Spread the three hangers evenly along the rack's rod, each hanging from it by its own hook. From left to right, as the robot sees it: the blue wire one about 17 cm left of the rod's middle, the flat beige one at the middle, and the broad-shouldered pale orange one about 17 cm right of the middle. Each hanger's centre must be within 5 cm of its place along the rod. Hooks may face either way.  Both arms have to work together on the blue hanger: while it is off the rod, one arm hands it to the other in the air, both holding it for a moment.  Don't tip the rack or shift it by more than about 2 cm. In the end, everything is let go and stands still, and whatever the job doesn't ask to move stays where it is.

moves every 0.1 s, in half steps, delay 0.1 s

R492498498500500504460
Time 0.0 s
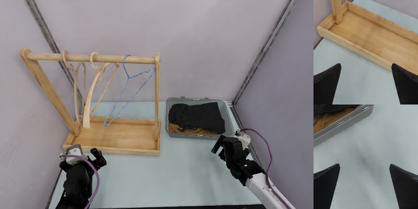C548 R588686337533561572586512450088 L423663318466524591591484538088

R484496497502502508460
R460484496505502516460
R438470497509500522484
R404448501514498533489
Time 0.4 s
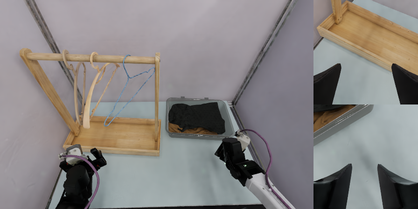C548 R585686336531563571585515450041 L423663318466524591591484538088

R385422508520498541500
R365402513526498549500
R355400513527498553500
R349400510525498555500
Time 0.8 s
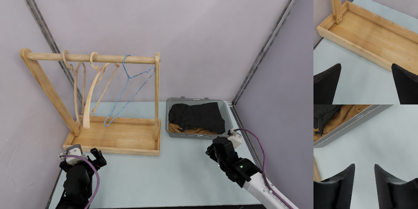C548 R566678336514562578584534458035 L423663318466524591591484538088

R347400510525498555500
R347394514527498555500
R345390516529498558500
R341384520531498562500
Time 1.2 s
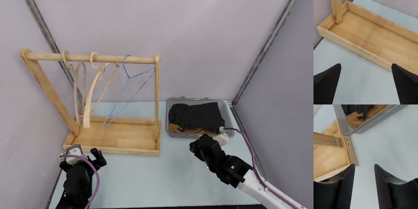C548 R542668335495556583577555468035 L423663318466524591591484538088

R339376522531496566500
R335374524533496568500
R333372524533494570500
R331372524533494570500
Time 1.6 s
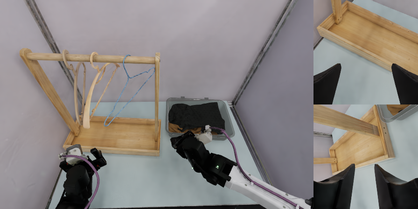C548 R517658336477545587563575478035 L423663318466524591591484538088

R331372522532492572500
R333372522532492574500
R335372520532490574500
R345380518531490570500
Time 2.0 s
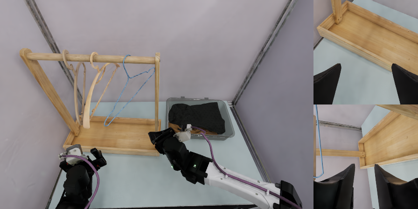C548 R491650339462528588542590490035 L423663318466524591591484538088

R355386517529490566500
R379398512523492557500
R398406507519492551500
R430418502516494539500
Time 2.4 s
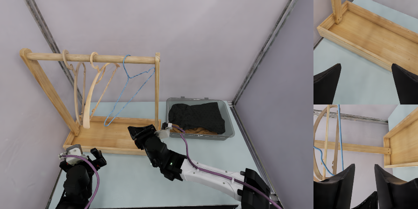C548 R469645342453511588522597500035 L423663318466524591591484538088

R452428500512496531500
R474438495511498525500
R484442493509498520500
R490448494507498516500
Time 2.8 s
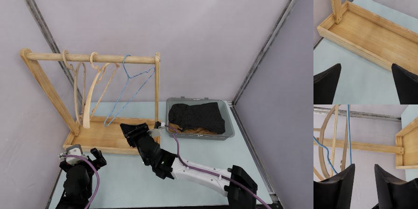C548 R462641343452504587514599503035 L423663318466524591591484538088

R490452494505498514500
R492454494505498514500
R492456494505498514500
R492464494505498512500
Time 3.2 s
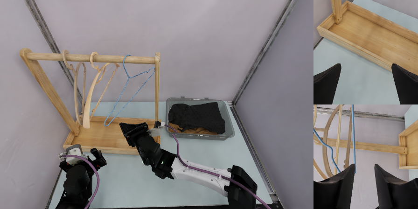C548 R461639343451502587511599504035 L423663318466524591591484538088

R494476496504498508500
R496488498
hold
hold
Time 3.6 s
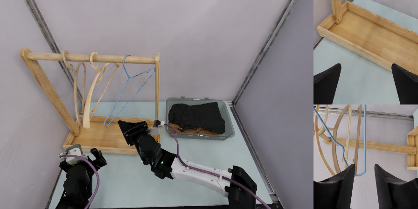C548 R460635342451497587506600507035 L423663318466524591591484538088

R500504502
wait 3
R496504508
R489506513498500496500
R474504535
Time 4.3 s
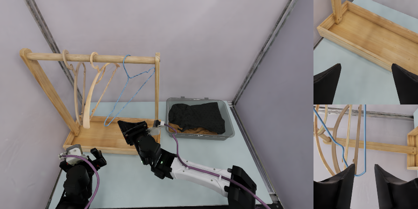C548 R460635343451497587506600507035 L423663318466524591591484538088

R463504550498498494500
R459506560496498494500
R466516570496498492500
R481516563496500492500
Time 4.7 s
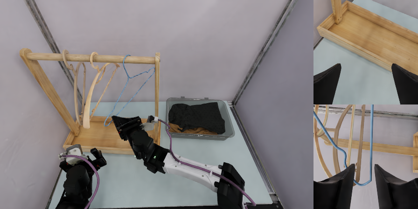C548 R453632348451495587504600508035 L423663318466524591591484538088

R488514549496500494500
R495512528496498494500
R499508514
R504510508498498494465
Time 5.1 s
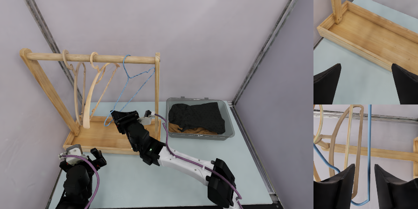C548 R450633355451496587505600507035 L423663318466524591591484538088

R506510508498498496465
R506508508498500496479
R506508508
R506506508
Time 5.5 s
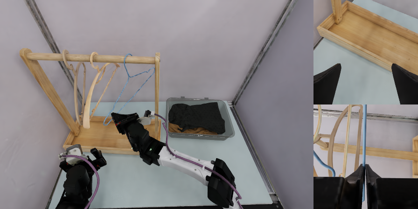C548 R450633355451497587505600507004 L423663318466524591591484538088

R506506508
R504500504498500494498
R504494500496500492498
R502462492496500492498
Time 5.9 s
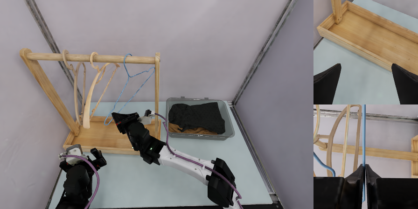C548 R450634355451498587507600506004 L423663318466524591591484538088

R501434484
R501418482502500500498
R499424482504500504497
R495462484
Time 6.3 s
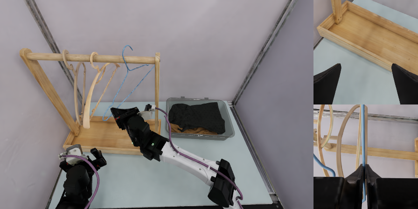C548 R451624355450499587507600506004 L423663318466524591591484538088

R493488488
R492502492
R492504492
R492500492
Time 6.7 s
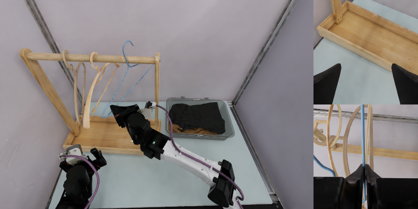C548 R452621355450499587507600506004 L423663318466524591591484538088

R496496494
R496494492
R498492492
R498494494
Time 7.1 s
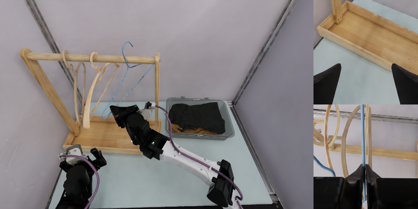C548 R451621355451499587508600505004 L423663318466524591591484538088

R498494496
R500494498
R502494500
R502494500
R502494500
R500494500
R500494500
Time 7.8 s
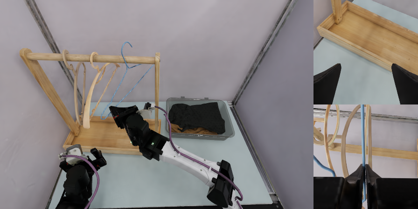C548 R451621354451499587508600506004 L423663318466524591591484538088

R500494500
R500496500
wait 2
R502496496
R502496492500502502498
R501494478
R502492466
R503494450 L510494502500510502460
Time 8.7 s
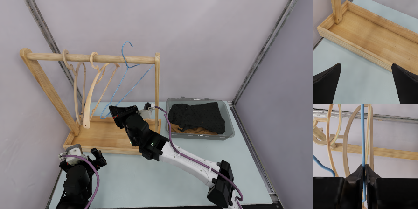C548 R450620353451498587507600506004 L423663318466524591591484538088

R505496442 L520486505500520502460
R511490438 L526464505502534504466
R517476439 L530442506506544506492
R523468431504500506498 L526414503512550509495
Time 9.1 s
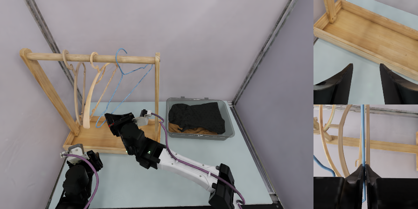C548 R447623345450500587509599505004 L425663319473525593594485531044

R528468423504496506498 L534396504516554509500
R530482413502492506498 L538396504515556511500
R529486405502488506498 L542402504513558511500
R532526418500486500498 L540402502511558511500
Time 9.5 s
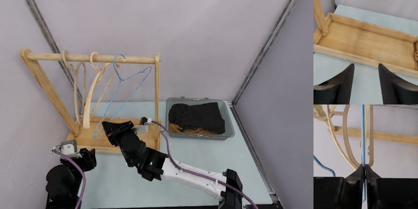C548 R448622332447498585507600507004 L426650319490519598598486513042

R535562432496486496498 L538396500511556511500
R540608452495486488498 L540372500514554509500
R542636462493484486498 L544352498516552509500
R540648462493480484498 L538336500516548509500
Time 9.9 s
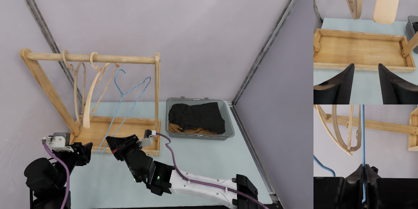C548 R453634322442503581512599506004 L427635320509515598599489492042

R540648460493478486498 L532334500515544511500
R540640460493478488498 L517366515505528510500
R542636462493480490498 L507398528496514508500
R542628464495482490498 L504440538482494507500
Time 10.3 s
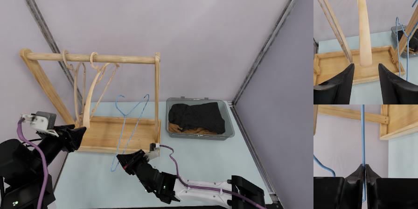C548 R459663317436516575526597502004 L429610323524508597597495476042

R540622468495484490498 L500464542472478509500
R533606474495486490498 L502476544469470510500
R529602479495490490498 L496478548469464510500
R523588485495492488498 L494480540480472509500
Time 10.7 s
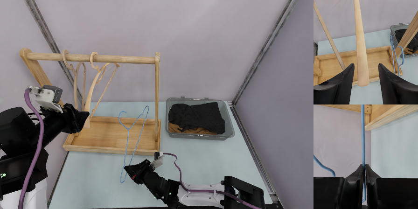C548 R464680312432522570532595501004 L433602333524519595597495477042

R522578491495494488498 L497476528488480507500
R518552495497496490498 L492484506494484504500
R516534497498498494498 L492484494500488502500
R514528499 L497486488502492502500
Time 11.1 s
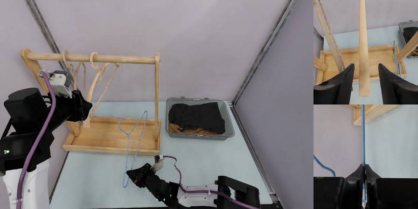C548 R465688310431525567535594501004 L433601340516528595599498484042

R516530499498500494498 L497484488504494500500
R518534499496500494498 L499482488
R518534499496500492498 L501480488
R514532499496500492498 L503480488
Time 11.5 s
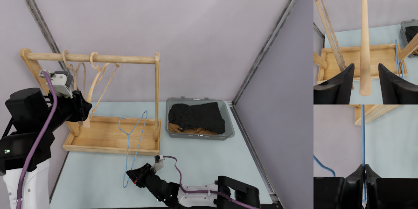C548 R466688310430525567535594501004 L432601340514529595599498486042

R508518500 L502482490
R504510502 L502486492
R504506502 L500492494
R504504504 L500496500
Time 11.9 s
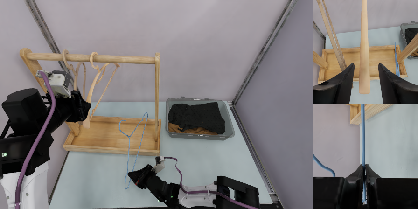C548 R467691309431527567537593501004 L433599338513527595599498487042

R504504504
R502504504
R502504502 L500502504
hold
hold
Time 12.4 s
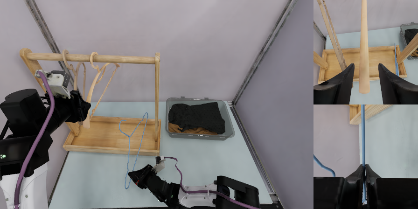C548 R467691309431528567537593500004 L433598338513526596599498487042

hold
hold
L500502504
hold
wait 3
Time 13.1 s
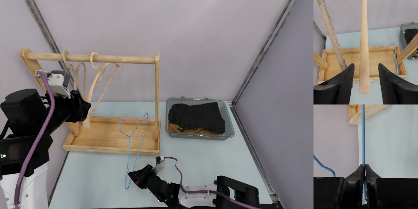C548 R467692309431528567538592500004 L433599338513527596599498487042

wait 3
L500500508504502500500
L499502516506502502500
L498518530506504502500
L498536542
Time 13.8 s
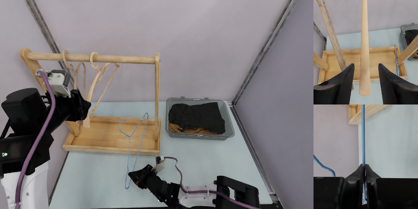C548 R467692309431528567538593500004 L432599340513526596599498487042

L502546546
L506542548504502500500
L508530536504502502500
L507520524504502500500
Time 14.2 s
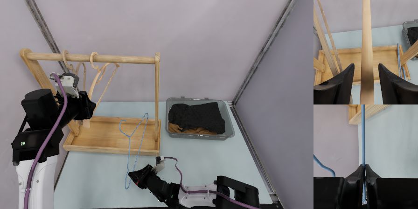C548 R467692309431528567538593500004 L433608347514529595599497486042

L501508512
L500508508
L500504502502500500460
L500504500502498500460
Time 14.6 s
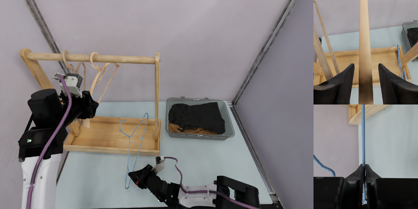C548 R467692309431528567538593500004 L434609349515527595599498485035

L500508500500500500472
L500508500500500500480
L498506498500500500480
L498506496498500500480
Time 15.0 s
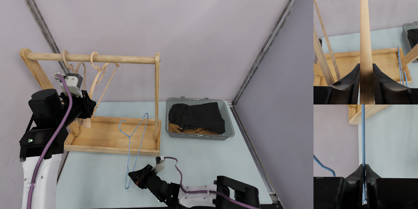C548 R467692309431528567538593500004 L434609350515526595599498485020

L498500494498496500490
L498494494496494500490
L514490495496488500490
L530486494498484500490
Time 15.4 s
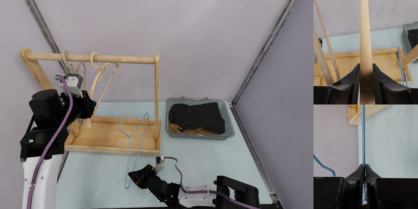C548 R467692309431528567538593500004 L434609350514526595599498486020

L562486495500482500490
L578486494500480500490
L595486491502478500490
L599486491502476498490
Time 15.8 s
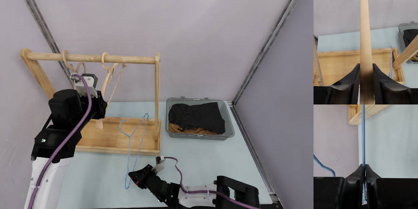C548 R467692310431528567538593500004 L448609348512528595599499487020

L596486497502476498490
L592488501502478498490
L572490504504482500490
L558492503504484498490
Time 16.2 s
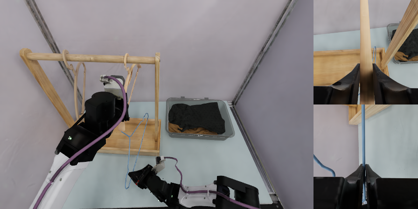C548 R467692310431528567538593500004 L469609347511528595599499489020

L530498502502488500490
L520504501502494500490
L508504502
L504504502
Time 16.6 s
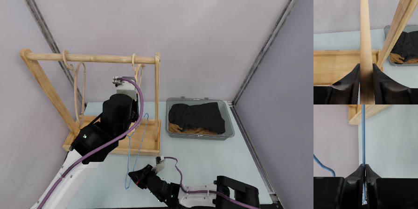C548 R467692310431528567538593500004 L475610346508527596600499492020

hold
hold
hold
L500502500498498502528
L500502500498498502528
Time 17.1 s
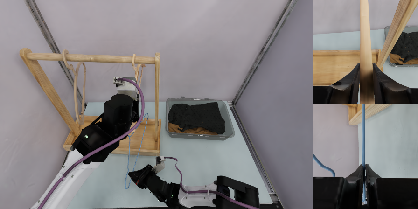C548 R467692310431528567538593500004 L476610347507526596600499493021

L500502500498498500526
hold
hold
hold
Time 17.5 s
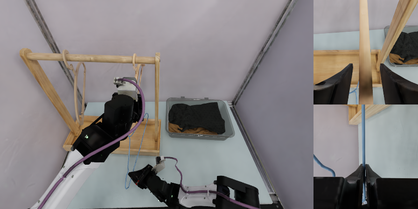C548 R467692310431528567538593500004 L476610346507526596600499493047

hold
L494490492504498500500
L491482484506496500500
L486472457512494501500
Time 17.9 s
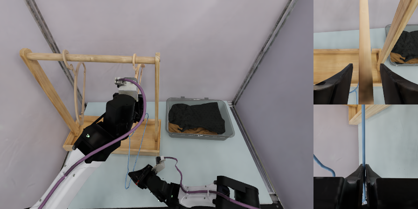C548 R467692310431528567538593500004 L476611347506528596600500494047

L481460431518494501500
L471454402520496499500
L459450390522498499500
L416466424512492499500
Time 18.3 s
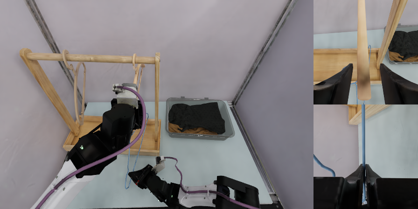C548 R467692310431528567538593500004 L476606336506522597600500493047

L380492464500484502500
L348514502490476505500
L343532516484478507500
L357534517482484507500
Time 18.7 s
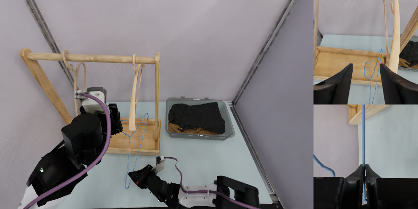C548 R467692310431528567538593500004 L455600330494517598600495507047

L369528511484488505500
L393522509488492503500
L412514506490496503500
L444506505494500504500
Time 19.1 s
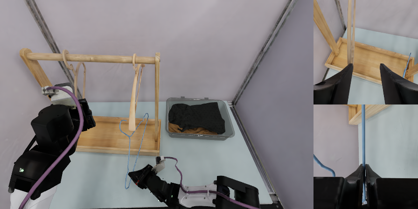C548 R467692310431528567538593500004 L430604332476524594597497526047

L462502504496502504500
L488500505498506504500
L496498502500508502500
L504496502502508502500
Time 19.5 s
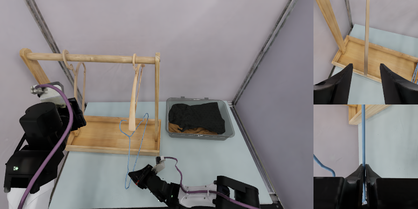C548 R467692310431528567538593500004 L423605333472526592596498529047

L502494500502508502500
L502494500502506504500
L502494500502506504500
L502494500502504504500
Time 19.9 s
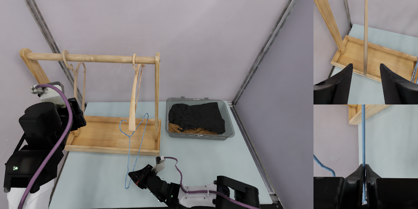C548 R467692310431528567538593500004 L423605333474527593596498528047

L500494500
L500494500
L498494500
L500494500
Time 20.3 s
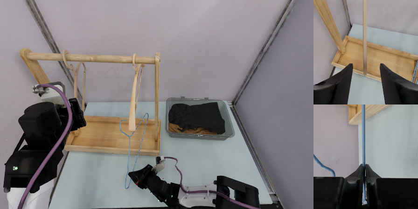C548 R467692310431528567538593500004 L423605333475527593597499526047

L500494500
L500494500
L500496500
hold
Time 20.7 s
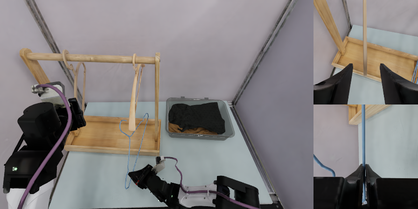C548 R467692310431528567538593500004 L423605333475526593597499526047

hold
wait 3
L499502510502502498500
L499504520504502498500
L494518538
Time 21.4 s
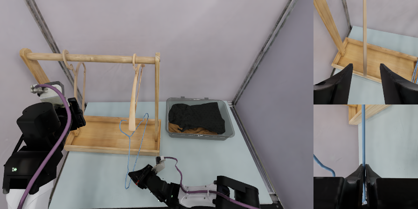C548 R467692310431528567538593500004 L423604333475524594597499526047

L487534553504502500500
L485550561500502500500
L485552563
L487542551498502500500
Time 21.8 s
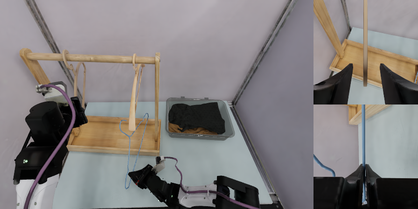C548 R467692310431528567538593500004 L421609339475524594596498527047

L490540542496502500500
L493528528
L497522518
L497516512496502502460
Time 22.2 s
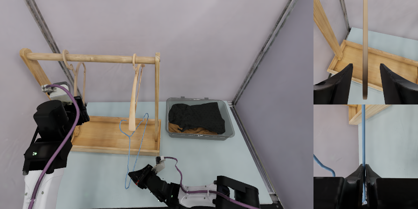C548 R467692310431528567538593500004 L420613344475524594596498527047

L498516510496500502460
L498518510494500502464
L498520510494500502492
L498518508494500500492
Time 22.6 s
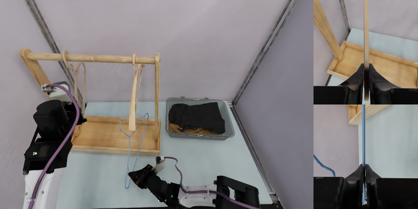C548 R467692310431528567538593500004 L420613344475523594596498526008

L498518506494500500493
L504512502494502500493
L508506500492504500493
L528502495494518500493
